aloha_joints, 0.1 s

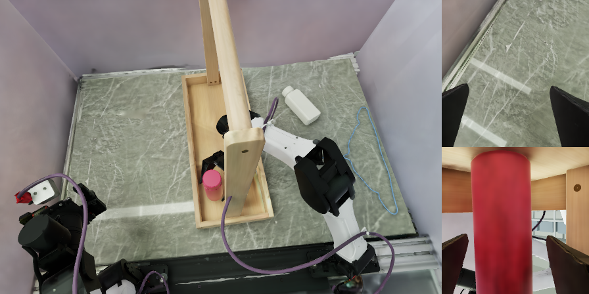R joints 37 132 102 -70 -43 78, 235 50 83, -51 47 -72, -70 -71 3, 86. L joints 28 28 30 -28 0 0, 204 414 183, 79 43 -44, 47 -88 0, 86. Camera 46 33 833, 40 -2 -92, -8 -100 -2
[0.496, 0.487, 0.523, -0.492, -0.004, 0.000, 1.00, 0.645, 2.311, 1.778, -1.223, -0.749, 1.360, 0.99]

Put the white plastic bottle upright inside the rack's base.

[0.496, 0.487, 0.523, -0.492, -0.004, 0.000, 1.00, 0.573, 2.300, 1.900, -1.382, -0.739, 1.261, 1.00]
